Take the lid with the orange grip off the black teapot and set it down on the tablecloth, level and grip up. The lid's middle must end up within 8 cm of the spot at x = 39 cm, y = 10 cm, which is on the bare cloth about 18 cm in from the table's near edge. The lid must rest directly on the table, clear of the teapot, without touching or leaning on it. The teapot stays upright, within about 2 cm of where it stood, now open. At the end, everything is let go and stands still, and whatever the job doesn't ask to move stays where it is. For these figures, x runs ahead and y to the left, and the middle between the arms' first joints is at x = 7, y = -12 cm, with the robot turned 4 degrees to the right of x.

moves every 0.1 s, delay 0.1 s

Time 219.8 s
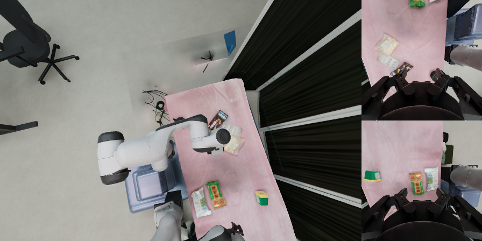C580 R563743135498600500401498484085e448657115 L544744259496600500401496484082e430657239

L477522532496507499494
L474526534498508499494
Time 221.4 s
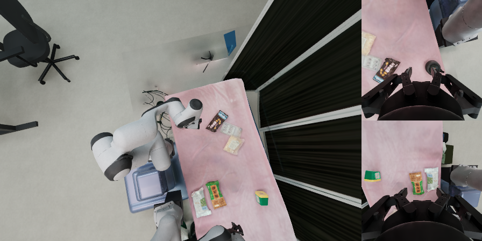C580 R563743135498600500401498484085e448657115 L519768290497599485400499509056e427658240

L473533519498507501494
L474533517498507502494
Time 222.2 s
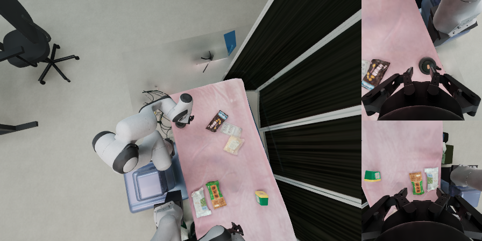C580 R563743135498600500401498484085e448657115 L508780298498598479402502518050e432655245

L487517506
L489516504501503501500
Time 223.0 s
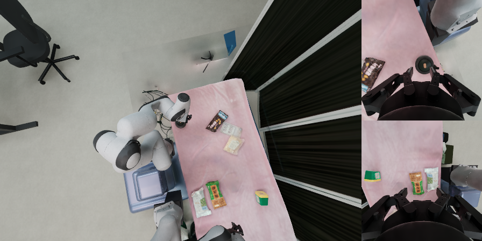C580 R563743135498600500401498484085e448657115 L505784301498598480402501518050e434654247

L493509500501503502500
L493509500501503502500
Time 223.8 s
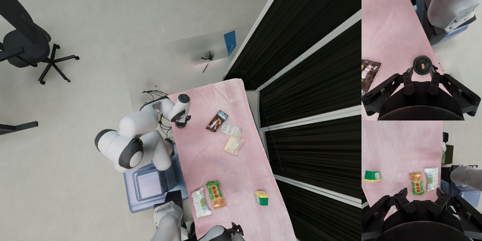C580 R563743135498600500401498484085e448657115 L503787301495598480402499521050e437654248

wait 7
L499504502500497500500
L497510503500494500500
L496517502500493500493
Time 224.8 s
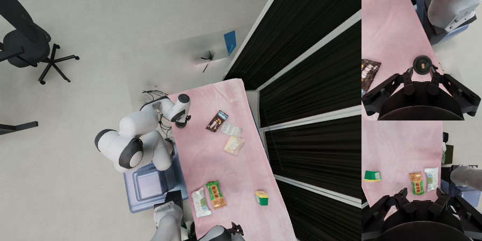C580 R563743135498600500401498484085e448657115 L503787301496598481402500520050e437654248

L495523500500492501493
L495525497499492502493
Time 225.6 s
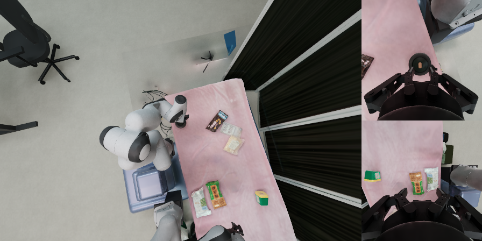C580 R563743135498600500401498484085e448657115 L500795303498598482401500513043e444652252

L504513490498495501500
L504510491498496501500
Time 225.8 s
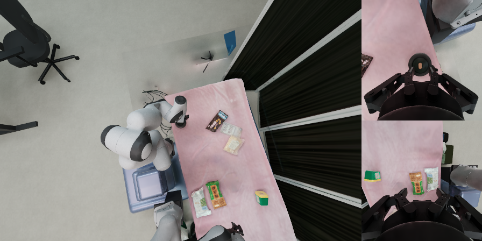C580 R563743135498600500401498484085e448657115 L500797303498598482401500511043e445651253

L504508492498496501500
L505506492498496500500
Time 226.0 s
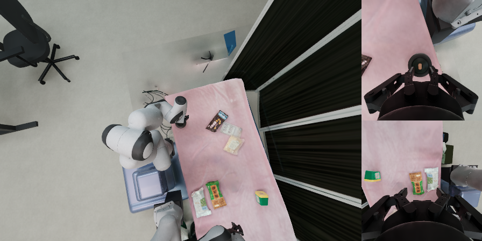C580 R563743135498600500401498484085e448657115 L500798302497598482401499511043e447651254

L505505492498496500500
L505505492497496500500
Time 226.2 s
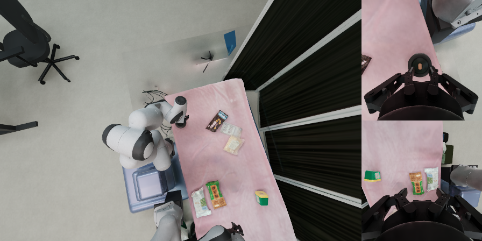C580 R563743135498600500401498484085e448657115 L500798302497598482401499511043e447651254

L503505493498497501500
L502504496
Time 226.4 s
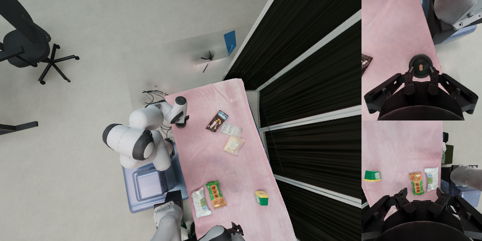C580 R563743135498600500401498484085e448657115 L501798301498598481400500509043e447651255

L500503498
hold
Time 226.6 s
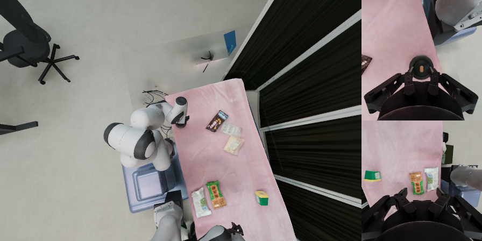C580 R563743135498600500401498484085e448657115 L501799301498598480400499508043e449651255

hold
hold
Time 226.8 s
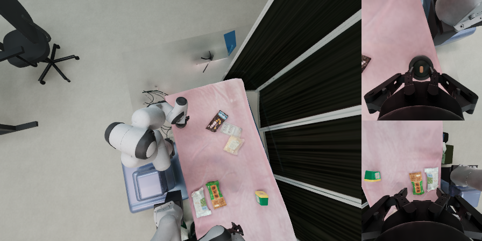C580 R563743135498600500401498484085e448657115 L501799300497598480400499508043e449651256

L501498501
L501498501
L501498501
L501498501
L501498501
L501498501
L501498501
L501498501500500499460
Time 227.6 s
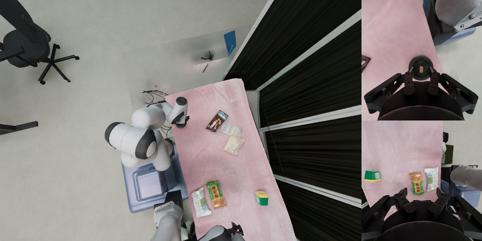C580 R563743135498600500401498484085e448657115 L501799300497598480400499508043e450651256

L501498501500500499460
L501498500500500499460
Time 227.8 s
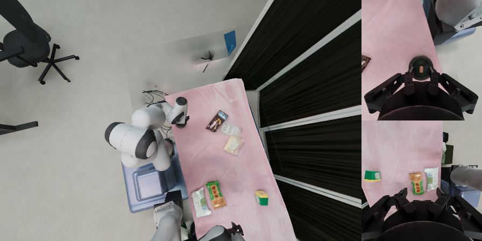C580 R563743135498600500401498484085e448657115 L501799300497598480400499508035e450651256

L501498500500500499472
L501498500500500499486
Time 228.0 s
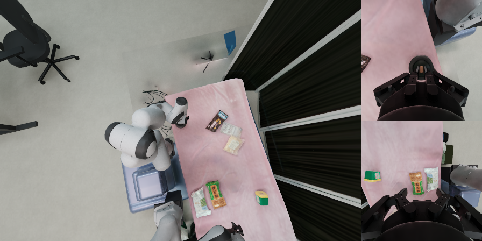C580 R563743135498600500401498484085e448657115 L501799301497598480400499508012e450651256

L500499499500500499490
L500499499500500499490
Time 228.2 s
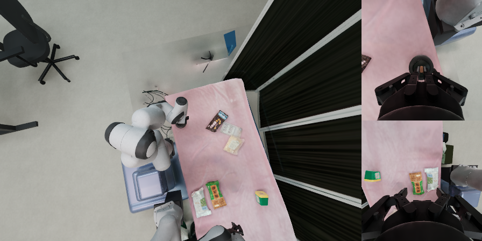C580 R563743135498600500401498484085e448657115 L501799301497598480400499508010e450651256

L500499499500500499490
hold
hold
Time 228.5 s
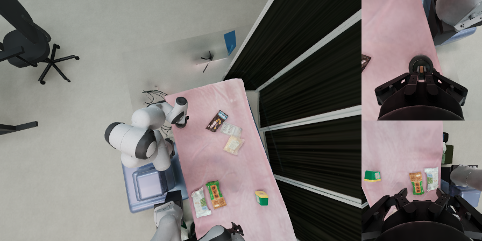C580 R563743135498600500401498484085e448657115 L501799301497598480400499507010e449651255

hold
hold
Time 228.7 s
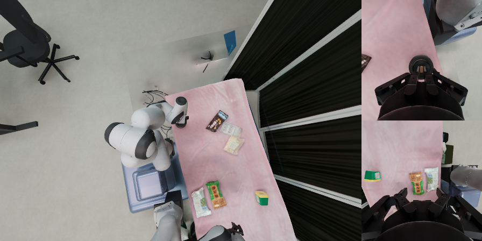C580 R563743135498600500401498484085e448657115 L501799301498598480400499507010e449651255

L500499498
L499497498
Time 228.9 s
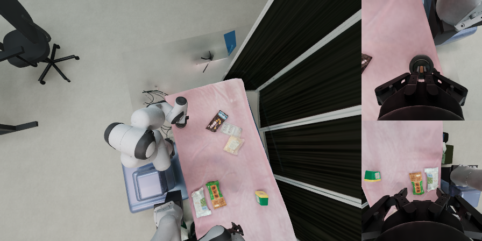C580 R563743135498600500401498484085e448657115 L501799301498598481400499507010e449651255

L499495498
L499492497
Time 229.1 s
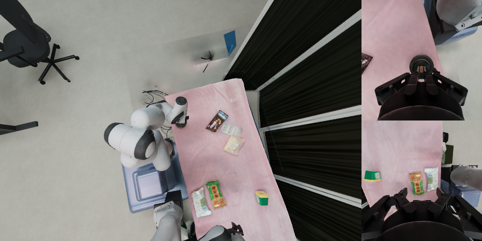C580 R563743135498600500401498484085e448657115 L502799301498598481400500507010e449651255

L498488497
L498485498
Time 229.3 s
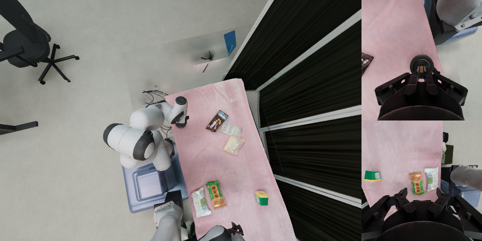C580 R563743135498600500401498484085e448657115 L502798301499598481400500507010e447651254

L498479498
L499475499
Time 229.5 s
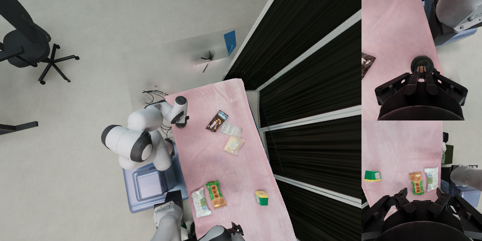C580 R563743135498600500401498484085e448657115 L502796300499598480400501508010e445651252

L501470499
L503468499
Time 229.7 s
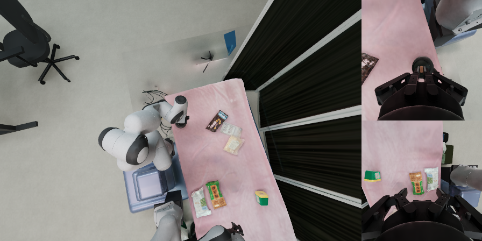C580 R563743135498600500401498484085e448657115 L503793299500598479400502508010e441652250

L507469498502499503490
L509471498502499503490
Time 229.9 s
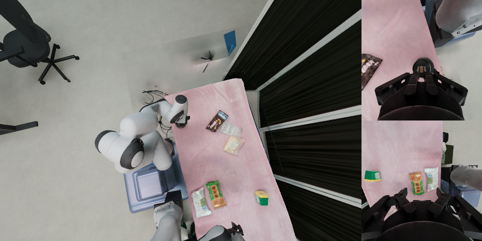C580 R563743135498600500401498484085e448657115 L504788298501598478400503508010e436654246

L506481499502499504490
L502489501501499504490
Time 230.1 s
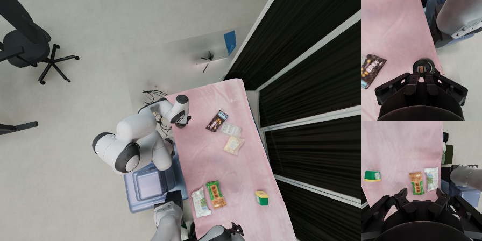C580 R563743135498600500401498484085e448657115 L506784298501598479400503508010e433655244

L498496502501499504490e495502504
L497499503501499504490e498501506
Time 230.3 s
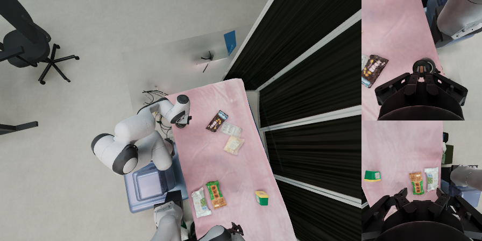C580 R563743135498600500401498484085e448657115 L506783297501598479400503508010e431656243

L497499503501499504490
L497499504501500504490
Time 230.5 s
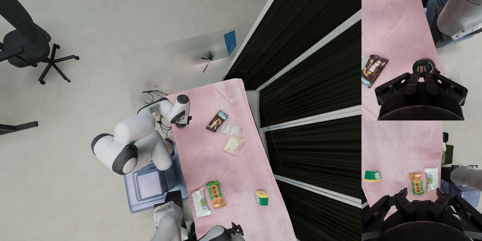C580 R563743135498600500401498484085e448657115 L506782297501598479400503508010e431656243

L498499504501500503490
L499499503
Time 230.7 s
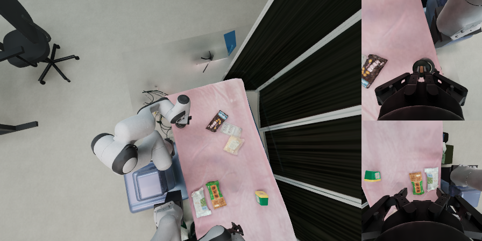C580 R563743135498600500401498484085e448657115 L506783297500598480400501508010e431656243

L499499502
hold
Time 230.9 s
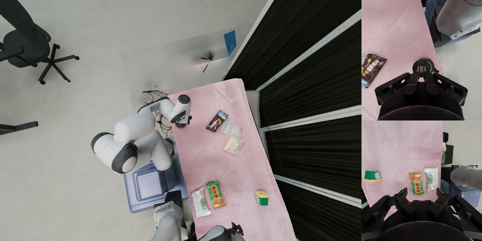C580 R563743135498600500401498484085e448657115 L506782298498598480400500508010e431656244

hold
hold
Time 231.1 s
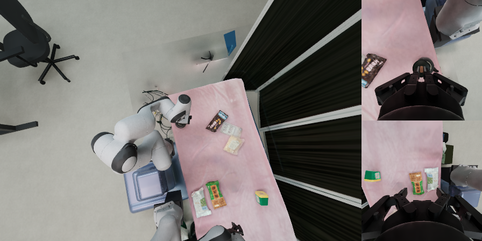C580 R563743135498600500401498484085e448657115 L506782298498598480400499508010e431656244

hold
L513500492
L525501484
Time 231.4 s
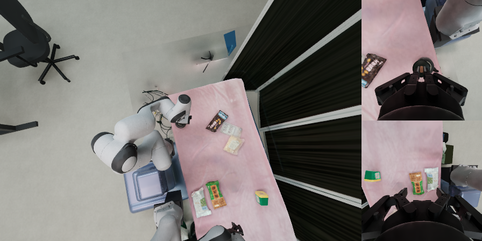C580 R563743135498600500401498484085e448657115 L506782298498598480400499508010e431656244

L525501484
L532502478
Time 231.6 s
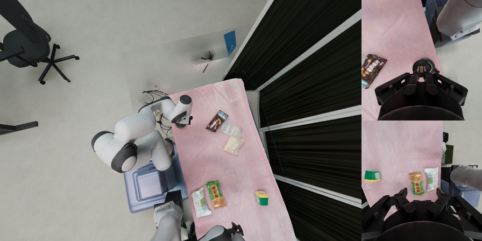C580 R563743135498600500401498484085e448657115 L508782297497598481400498508010e431656245

L537504474
L540506470
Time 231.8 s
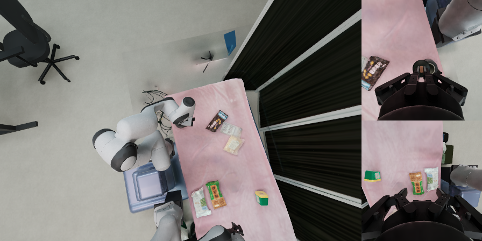C580 R563743135498600500401498484085e448657115 L512782294496598481400498509010e431656247

L540511465
L538516463
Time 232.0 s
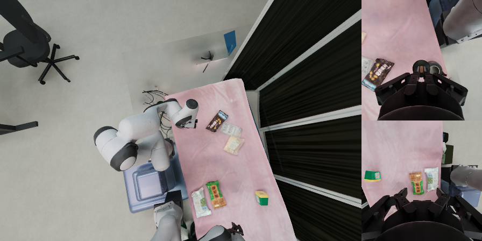C580 R563743135498600500401498484085e448657115 L517781290498598482400500509010e432656249

L534520463
L531525463
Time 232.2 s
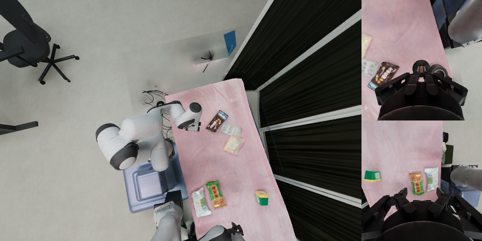C580 R563743135498600500401498484085e448657115 L523781284499598481400501509010e433655251

L529528464499498502490
L527529465499498503490
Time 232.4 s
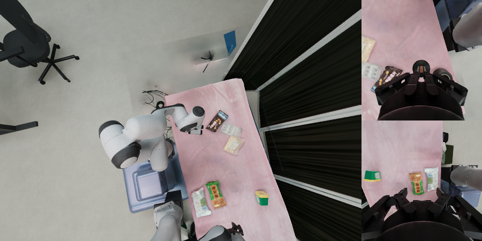C580 R563743135498600500401498484085e448657115 L528782279500598481400502509010e437654253

L525533465499498503490
L523535465500499503490
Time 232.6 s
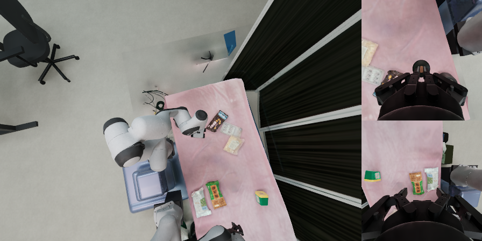C580 R563743135498600500401498484085e448657115 L532785273500598480400502509010e441653255

L521537467
L518541468501498503490
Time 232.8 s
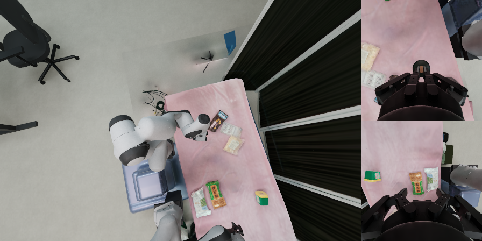C580 R563743135498600500401498484085e448657115 L536787267500598479400502509010e447651256

L515543470501498503490
L512543474502498503490
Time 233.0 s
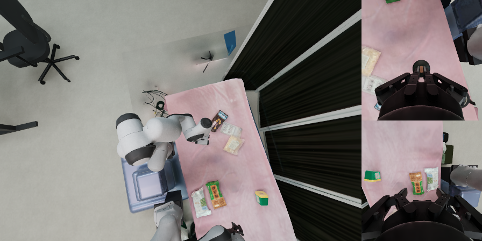C580 R563743135498600500401498484085e448657115 L539791261500598478400502509010e454650257

L507538484503499503490
L504536493503500502490
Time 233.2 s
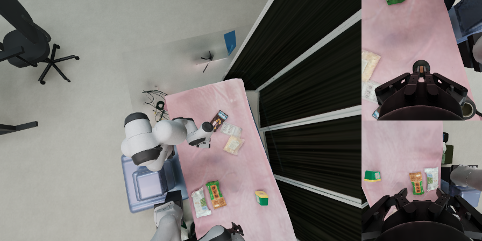C580 R563743135498600500401498484085e448657115 L541795256499597477400501508010e462649257

L503533499503500501490
L504530503503500501490
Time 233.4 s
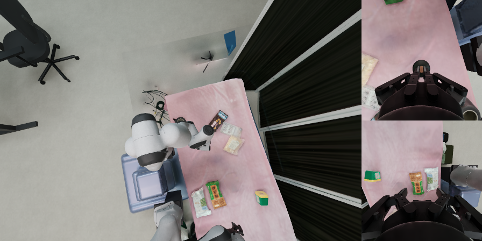C580 R563743135498600500401498484085e448657115 L541798252499597477400500508010e468649255

L504528506504500501490
L504526508504500502490
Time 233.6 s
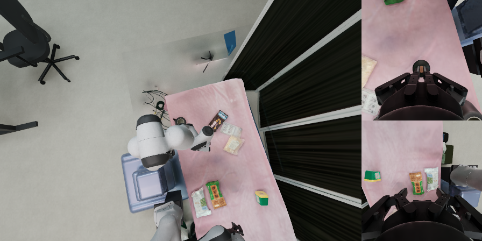C580 R563743135498600500401498484085e448657115 L542801250499597476400501508010e472649254

L503523510505500502490
L502522512505500501490
